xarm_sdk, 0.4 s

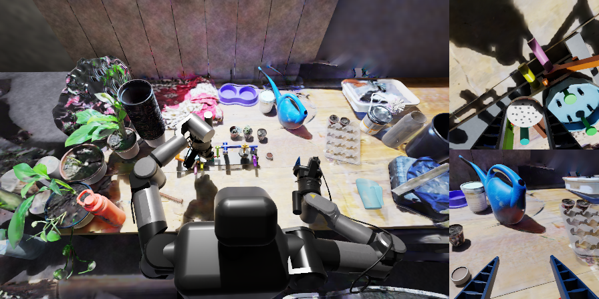R 424 -379 170, 93 -21 -31, -21 -98 3, 59. L 475 109 116, 0 1 -100, 55 84 0, 39. Camera -89 27 1154, 51 -2 -86, -3 -100 1
right.set_servo_cartesian([424.2, -379.1, 170.4, 175.3, -71.7, -7.9])
right.set_gripper_position(495)
left.set_servo_cartesian([475.0, 109.2, 116.5, 179.7, -0.3, 147.0])
left.set_gripper_position(328)

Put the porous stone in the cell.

right.set_servo_cartesian([424.3, -379.1, 170.6, 175.3, -71.8, -8.0])
right.set_gripper_position(494)
left.set_servo_cartesian([527.2, 157.4, 106.0, 179.7, 0.0, 165.4])
left.set_gripper_position(0)
